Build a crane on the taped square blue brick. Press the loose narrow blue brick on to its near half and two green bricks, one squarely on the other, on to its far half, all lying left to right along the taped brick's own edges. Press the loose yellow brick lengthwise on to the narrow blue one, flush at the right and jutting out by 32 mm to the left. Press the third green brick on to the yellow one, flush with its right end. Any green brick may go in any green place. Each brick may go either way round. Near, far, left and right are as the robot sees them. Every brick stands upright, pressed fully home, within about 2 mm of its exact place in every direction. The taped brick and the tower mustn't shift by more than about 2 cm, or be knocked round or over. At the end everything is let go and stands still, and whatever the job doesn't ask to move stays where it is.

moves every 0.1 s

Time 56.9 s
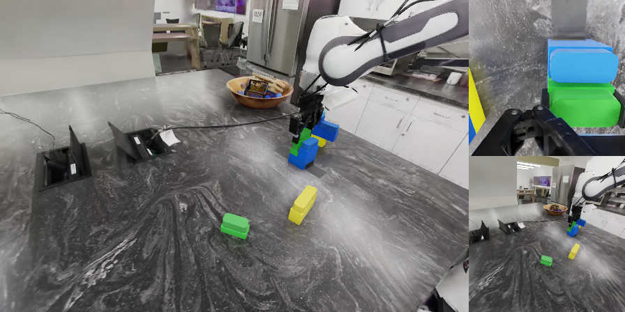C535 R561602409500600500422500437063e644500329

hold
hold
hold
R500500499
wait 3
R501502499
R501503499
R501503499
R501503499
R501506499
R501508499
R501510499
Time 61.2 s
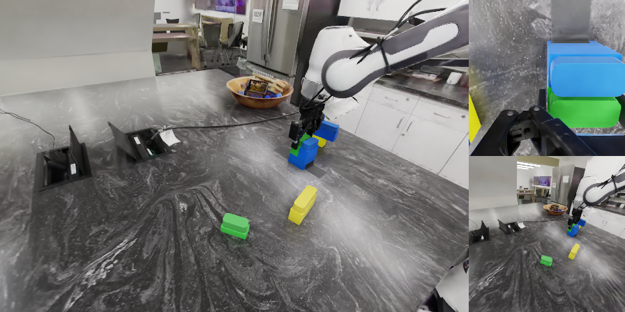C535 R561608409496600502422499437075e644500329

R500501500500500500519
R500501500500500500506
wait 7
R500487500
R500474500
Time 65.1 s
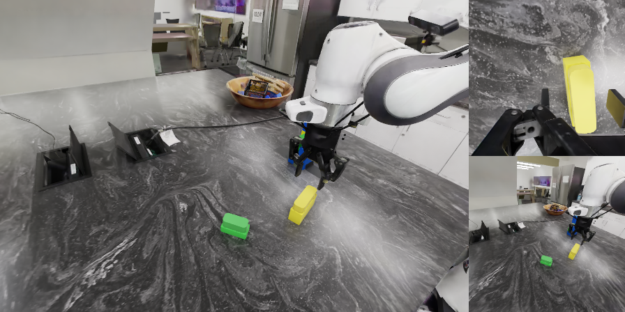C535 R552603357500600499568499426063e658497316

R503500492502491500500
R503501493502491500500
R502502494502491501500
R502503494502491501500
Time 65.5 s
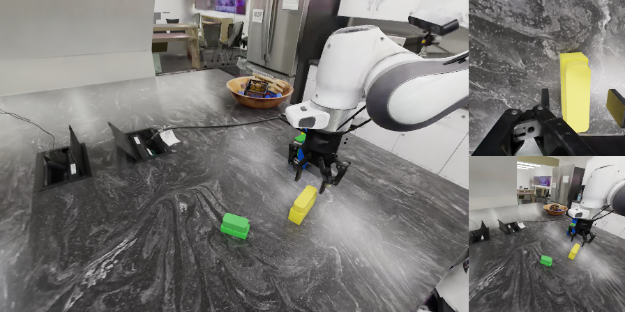C535 R552604355500600499574499433063e658497316

R502502495502493500500
R503500497502495500500
R502498499502497500500
R502497500
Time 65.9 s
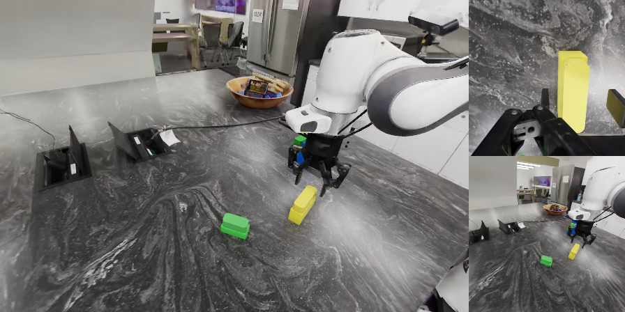C535 R552605353501600499577499436063e658497316

R502496501
R502496501
R502496501
R502497502
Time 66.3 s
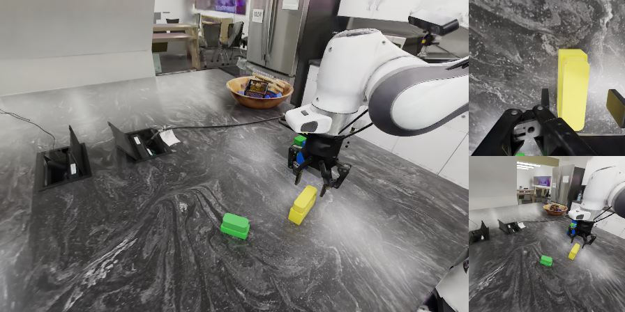C535 R552605353500600499577499437063e658497315

R503498503
R503499503
R503500503
R502500503
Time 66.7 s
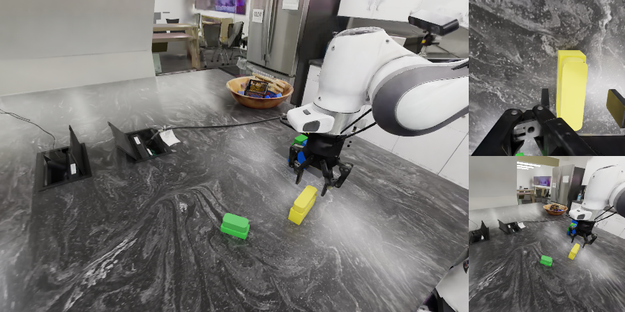C535 R553604353500600500578500437063e659497315

R501500502
hold
hold
hold
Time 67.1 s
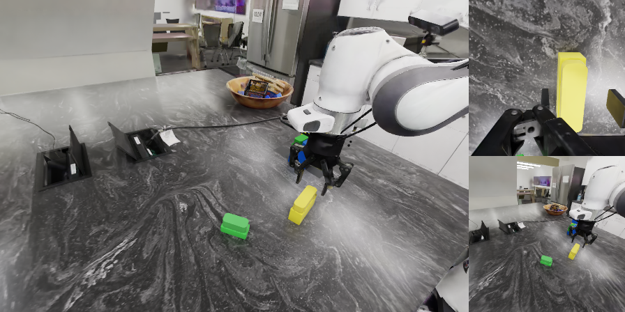C535 R553604353500600500578500437063e659497315

hold
R500509501
R500517501
R500518501
R499520501
R497520501
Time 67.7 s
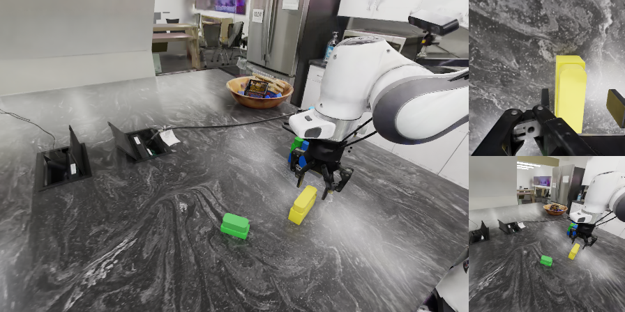C535 R554608353500600501578501437063e659497315

R495520502
R495520502
R495516502
R495514502
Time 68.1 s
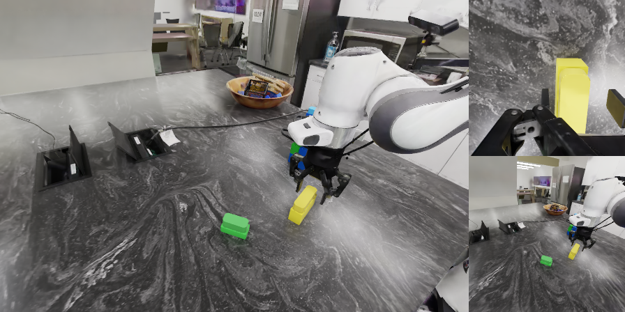C535 R554612353500600501578501437063e657497316

R495513502
R495514502
R495515502
R496514502
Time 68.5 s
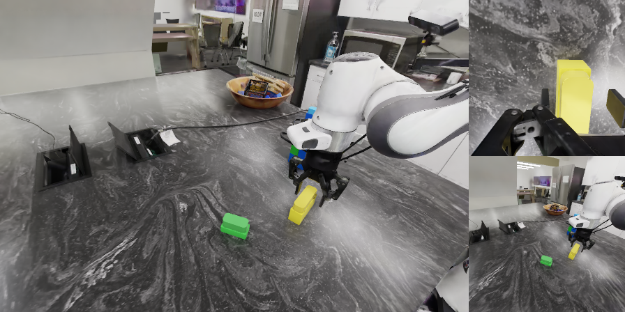C535 R554614353500600501578501437063e656497316

R496511502
R496508502
R495506502
R495506502
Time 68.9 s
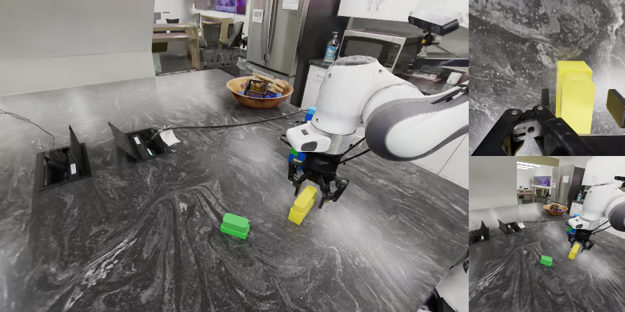C535 R554616353500600501578501437063e655497316

R496505502
R496504502
R496501502
R496499501
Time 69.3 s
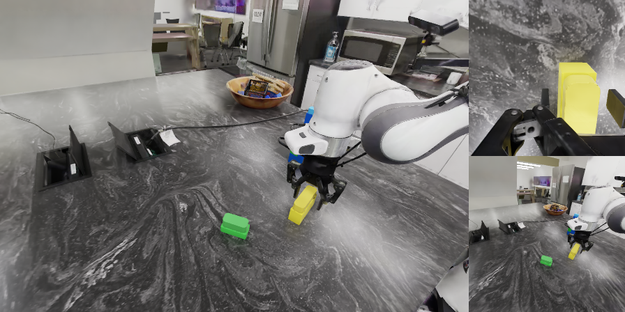C535 R553617354500600501578500437063e654497317

R497497501
R499498500
hold
hold
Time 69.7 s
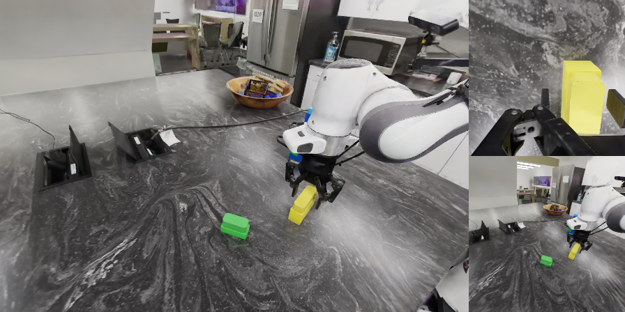C535 R553617354500600501578501437063e653497317

hold
hold
hold
hold
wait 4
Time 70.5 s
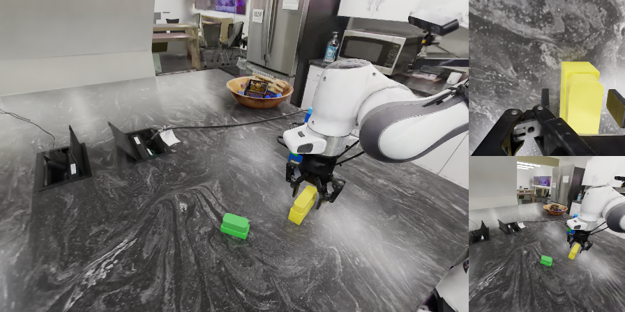C535 R553617354501600501578500437063e653497317

R500499500500500500460
R500499500500500500460
R500499500500500500460
R500499499500500500460
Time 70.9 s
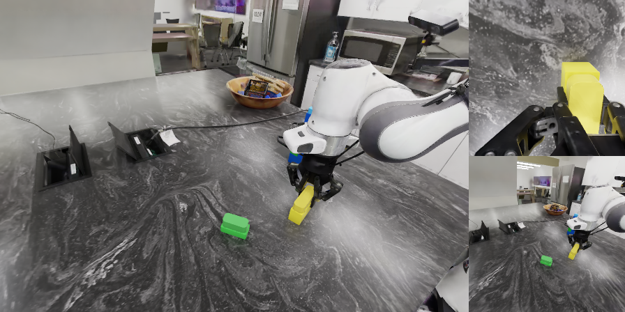C535 R553617354501600501578500437032e653497317

R500499499500500500468
R500499499500500500468
R499499499500500501468
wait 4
R500488501
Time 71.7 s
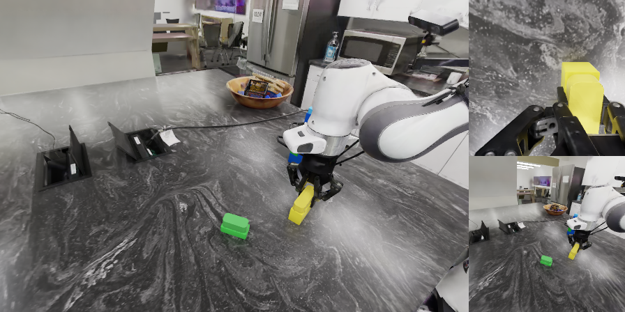C535 R553617354501600501578500437032e653497317

R500476502500501501490
R505463515500503500490
R509454526500505500490
R514452542500506500490
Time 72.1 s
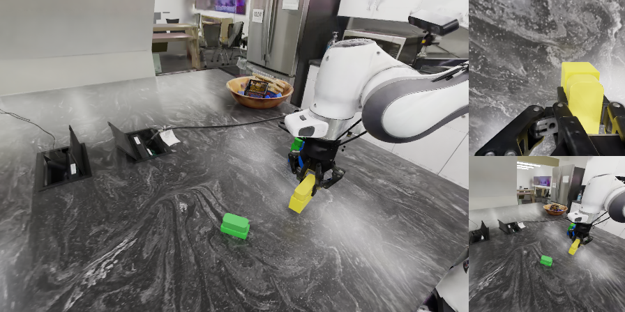C535 R553607358500600500575500434032e657497317

R518455553500506500490
R518464554500505499490
R517472551500503499490
R514478546501502499490
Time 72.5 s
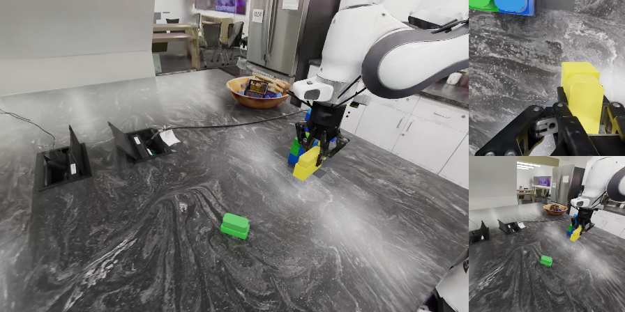C535 R558595373499600500569501428032e660497317

R513480544501501499490
R512480544501501498490
R512481544
R512484547500501498490
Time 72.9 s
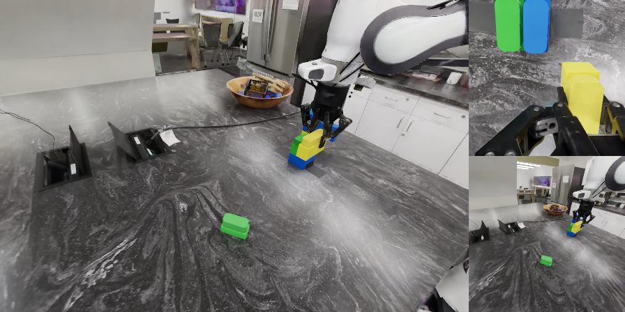C535 R562588384498600500566501425032e661497318

R510488548
R509492546500501497490
R505497536
R503506529
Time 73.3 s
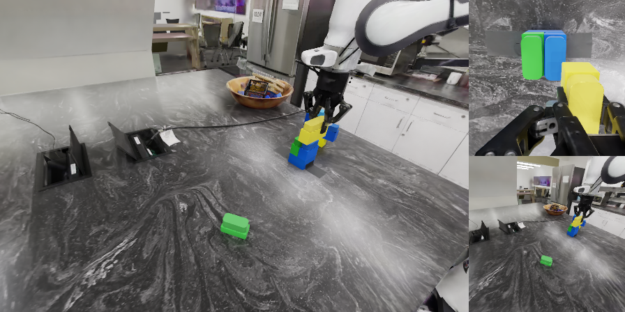C535 R565584395498600500563501422032e659497320

R503512525500498498490
R503516523500499498490
R503515522
R500512518
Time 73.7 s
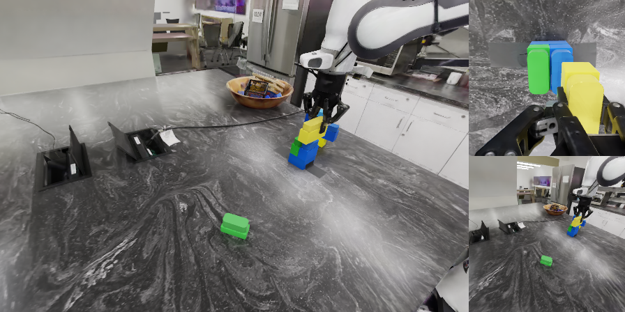C535 R567587399500600500561500421032e656498322

R499511514
R498512511501497500490
R497513510501497500490
R498515509501497500490
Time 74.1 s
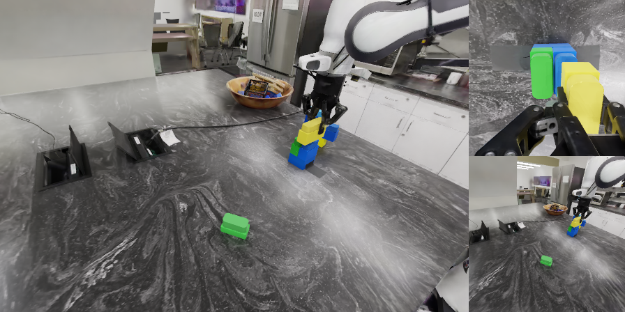C535 R567588401500600500561500421032e655498322

R499517508500497500490
R500516508
R500513507
R501511506500497500490
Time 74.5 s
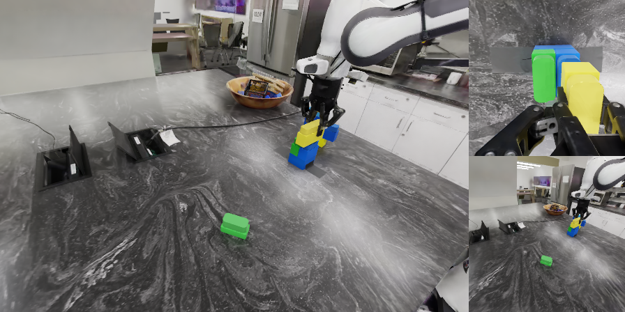C535 R566590401501600500561499421032e654498323

R501509506500497501490
R501508505500497501490
R500508505500497501490
R500508504
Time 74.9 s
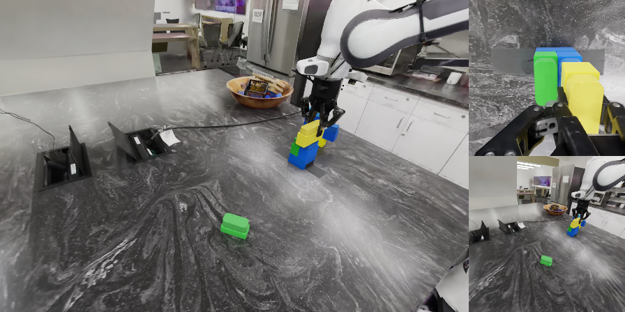C535 R567591402501600500562500422032e653498323

R499506502
R498503499
R498500498
R498499497
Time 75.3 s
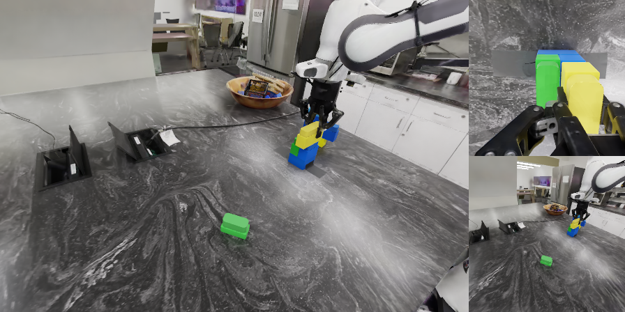C535 R567593403501600500563500422032e653498324

R498498498
R499499499
hold
hold
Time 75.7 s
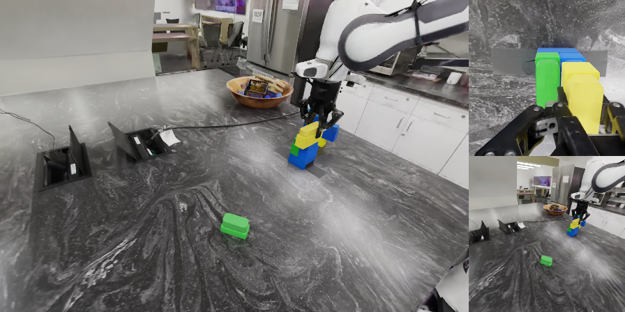C535 R566593403500600500563500422032e653498324

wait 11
R501500500
hold
hold
R501501500
R501503500
R501503500
R501503500
R501506500
R501508500
R501511500
R501512500
R501513500
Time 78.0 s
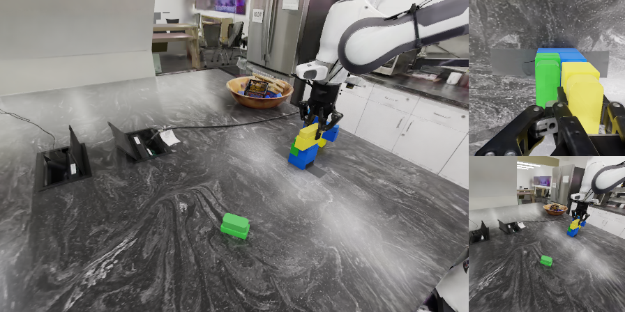C535 R567594403500600500563500422032e653498324

R501514500
R501516500
R501519500
R502518500
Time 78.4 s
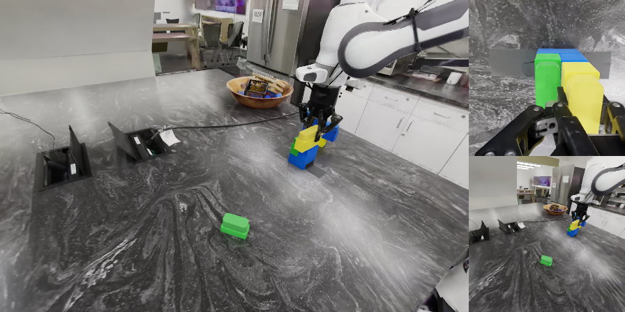C535 R567596403499600501563501422032e653498324

R502519499
R502521499
R502518499
R502519499
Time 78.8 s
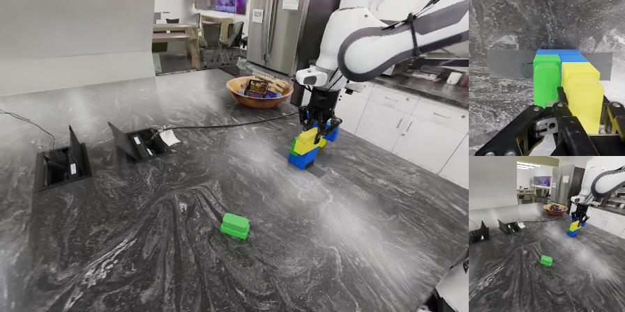C535 R567598402499600501563501422032e653498324

R502523499
R502523499
R503527499
R503531498
R503531498
R504534498
R504538498
R504538498
R505542497
R505546497
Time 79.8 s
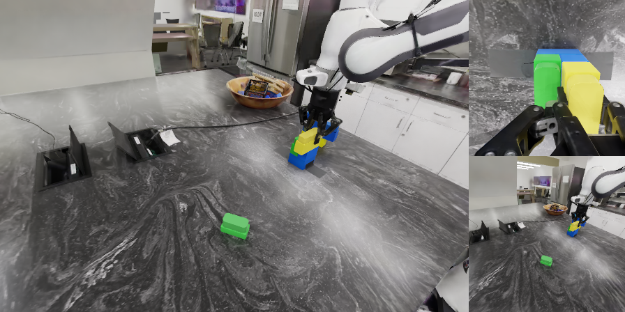C535 R567598402498600501563502422032e653498324

R500500500500500500490
hold
hold
hold
R500501500500500500531
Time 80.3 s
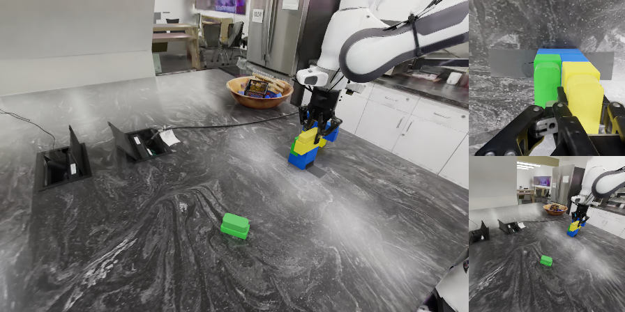C535 R567598402497600501563503422032e653498324

R500501500500500500531
R500501500500500500531
R500501500500500500524
R500501500500500500510
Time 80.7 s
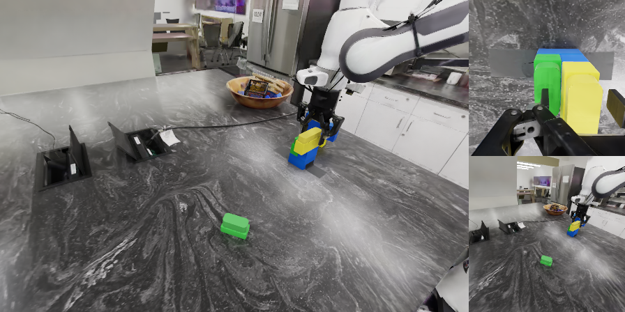C535 R567598402497600501563503422063e653498324

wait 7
R500488500
R500476500
R493461491500506500500
R486448482499512499500
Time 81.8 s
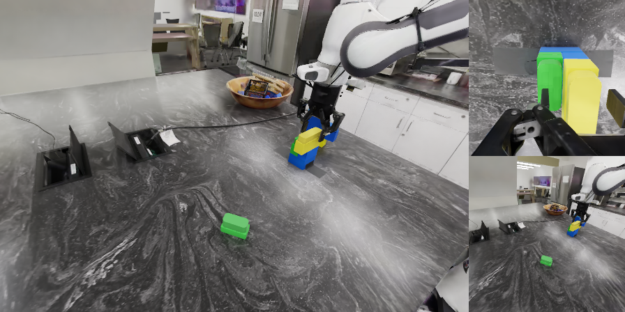C535 R566593402497600501561503421063e654498323

R477457470499516499500
R470471462499517499500
R468486459499517499500
R469498460499518498500
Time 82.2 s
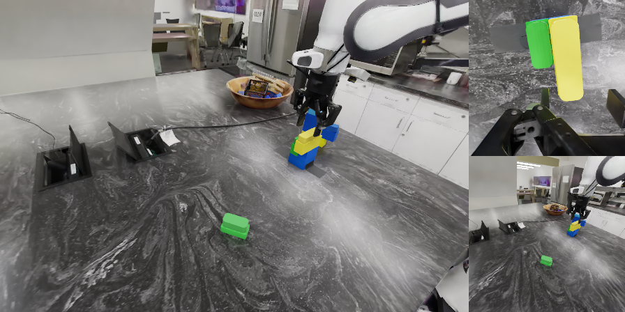C535 R557585392496600502549503413063e654498321

R470503462499518498500
R470507463499518498500
R468511464499517498500
R467514466499517498500
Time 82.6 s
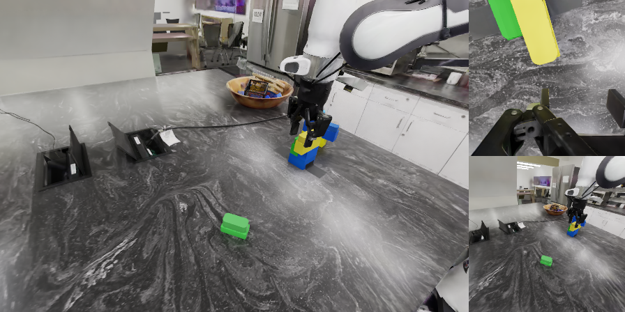C535 R549587381498600501535502406063e652498320

R465515467500517499500
R464515467500518499500
R463515467500518499500
R463514467500518499500
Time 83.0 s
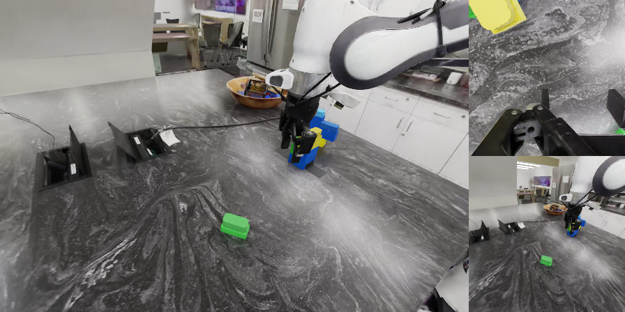C535 R540592370499600501520501402063e647498320

R462514467500517499500
R461514467499517499500
R461514467499517500500
R461514467500517500500
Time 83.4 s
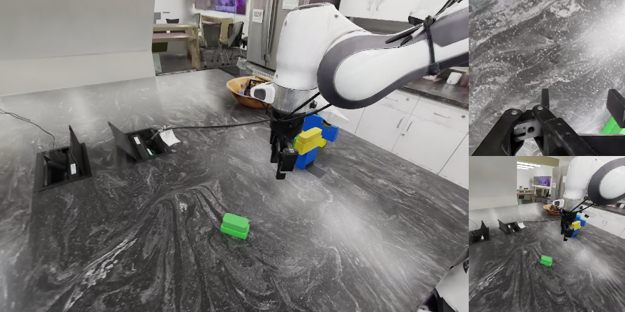C535 R531597360499600500505500400063e641500321

R461514467500518499500
R462514466500518499500
R461515466500517499500
R461515467500517499500
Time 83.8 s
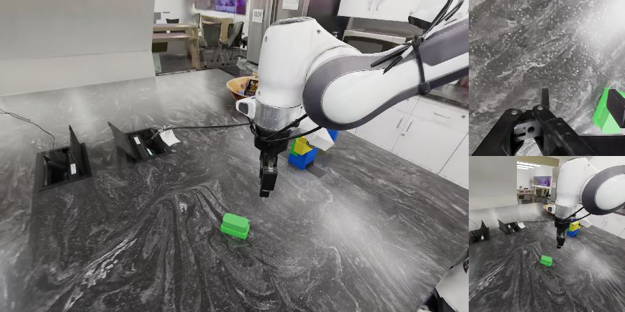C535 R521602349499600499489499401063e634502321

R463514470500516499500
R471510479501512499500
R474508483501511500500
R477506485501510500500
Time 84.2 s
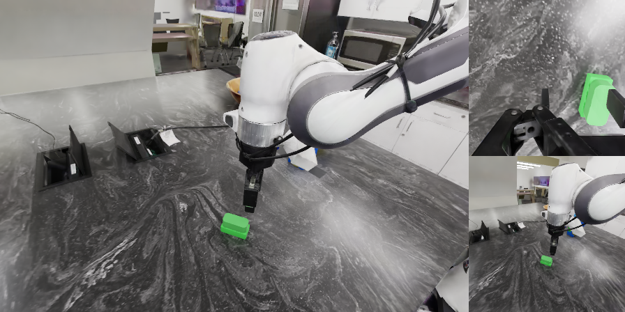C535 R514606342500600498478498403063e627504321

R478505486502510500500
R480505486502509499500
R483504489502507499500
R484504492502506499500
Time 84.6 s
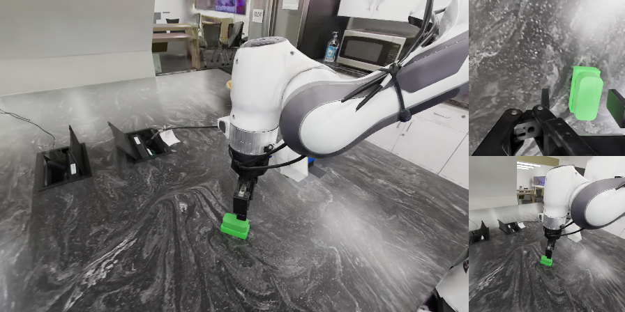C535 R511608338500600498472498404063e624505321

R486503494502505499500
R487502494502505499500
R487502493502505499500
R487502492502506499500
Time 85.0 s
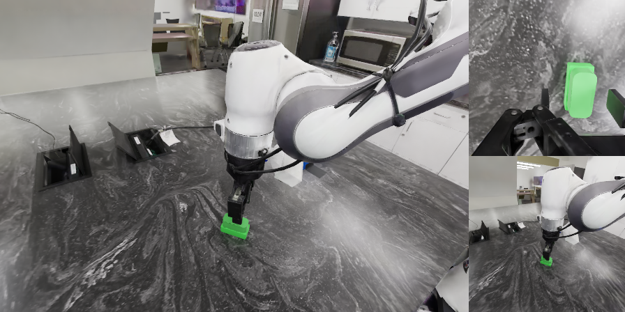C535 R508609336500600498469498405063e622506321

R488502493502505499500
R490501496502504499500
R492500498502503499500
R493500499503503499500
